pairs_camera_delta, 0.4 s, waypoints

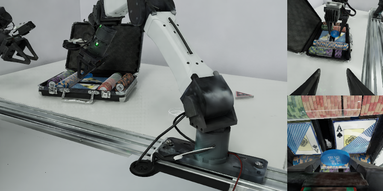R -205 -79 996, -51 75 42, -27 32 -91, 49. L -392 -127 995, 82 56 14, -6 33 -94, 61. Camera 318, 1 -95 -32

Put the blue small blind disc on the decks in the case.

R: position x=-6 y=+12 z=-5 rotation rx=-0.8 ry=-1.9 rz=-0.6 grip=-5 | L: position x=+0 y=+0 z=+0 grip=+1
